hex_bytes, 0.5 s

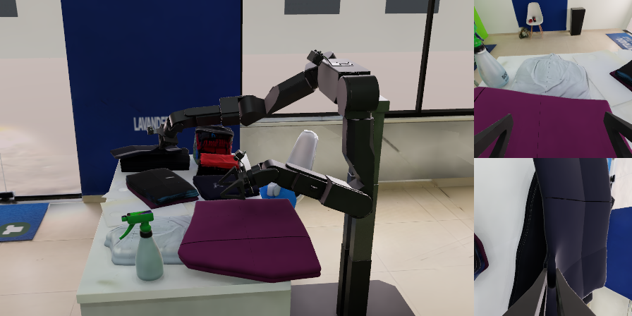R -336 735 2166, -48 80 37, -27 -53 80, 9. L -46 677 1563, -94 34 -8, -9 0 100, 99. Camera 853, 0 34 94, 100 0 0

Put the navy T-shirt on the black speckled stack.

7A277F8B88587A198BFFF800800800800800800025
